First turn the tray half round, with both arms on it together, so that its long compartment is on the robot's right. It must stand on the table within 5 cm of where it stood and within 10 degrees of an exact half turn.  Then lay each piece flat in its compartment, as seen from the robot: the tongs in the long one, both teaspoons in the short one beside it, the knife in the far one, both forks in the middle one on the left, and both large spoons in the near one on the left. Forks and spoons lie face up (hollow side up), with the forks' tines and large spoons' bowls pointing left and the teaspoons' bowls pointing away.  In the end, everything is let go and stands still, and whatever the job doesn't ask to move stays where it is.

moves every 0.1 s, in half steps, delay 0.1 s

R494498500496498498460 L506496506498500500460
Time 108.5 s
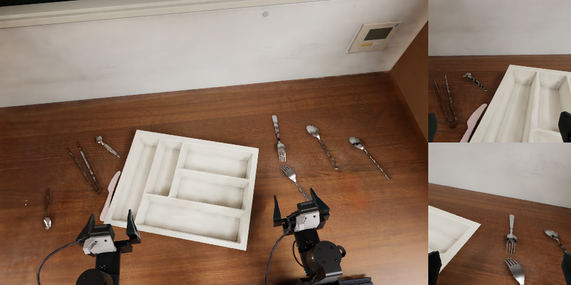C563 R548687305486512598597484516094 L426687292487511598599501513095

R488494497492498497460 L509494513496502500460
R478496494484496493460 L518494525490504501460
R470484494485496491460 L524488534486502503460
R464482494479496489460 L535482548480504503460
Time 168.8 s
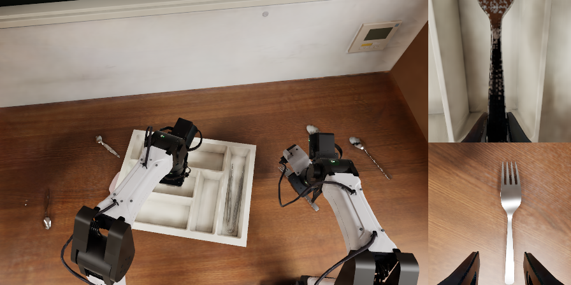C563 R559708320498597525584488554035 L462708325489599509515493599014

R522514504492512493500 L487508519506496522490
R520512505492512495500 L489506521509498521490
R516508505494510498500 L491500521509498519490
R512504505496508500500 L491496519509498515490
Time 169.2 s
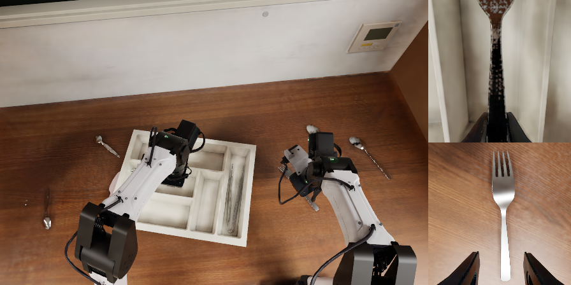C563 R562709320502598522585487551035 L461711325484598508515494599014

R508502503498506500500 L493494520507498515490
R506502502498506502500 L493494518507500513490
R506502502498506502500 L495494520507500513490
R506502502498506502500 L493496518507500513490
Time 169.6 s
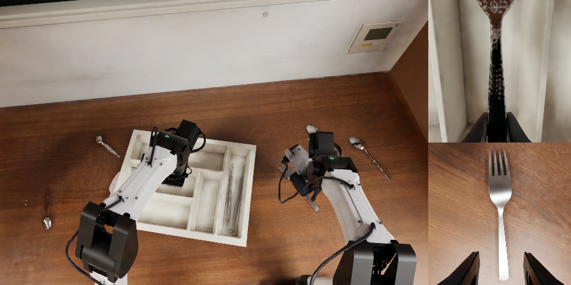C563 R562709321503598522585486551035 L461711325483598509514493599014

R504502500 L493496516507500511490
L493496510503500508490
L496496506
L500498504
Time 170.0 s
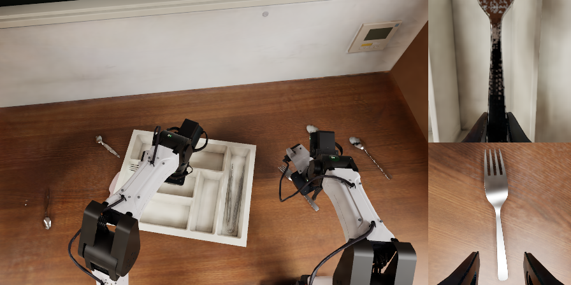C563 R563710321503598521586486549035 L461710327478597512515491599014

hold
hold
hold
R500524498500496500500 L496524496500500498507
R500548496498492500500 L494548496
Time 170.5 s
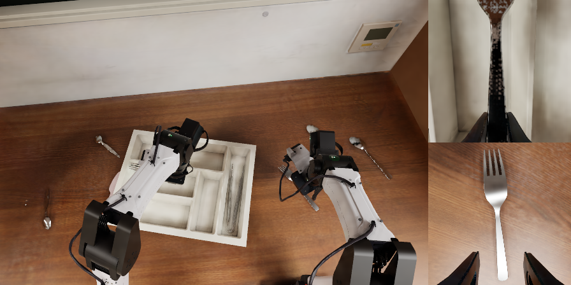C563 R563710321503598522586486548035 L461710328478597513515490598014

R500572494496490500500 L489568491
R499586482492490499500 L485572485492500501500
R497578480492490501500 L485568485492500501500
R495564480492490501500 L485562485492500501500
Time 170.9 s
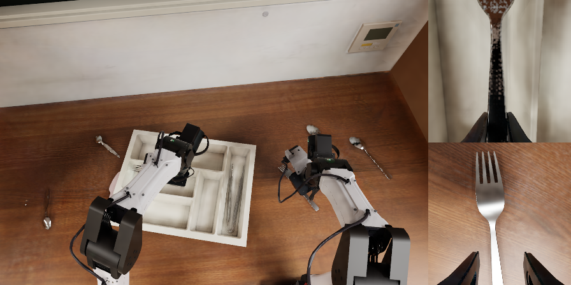C563 R564718324504597523586485550035 L461718329478597515515488598014

R495554482494492502500 L485554487494500502500
R493548481494492502500 L485546487494500502500
R493540479494494502500 L483538487494500502500
R493536479494494502500 L483534489494500502500
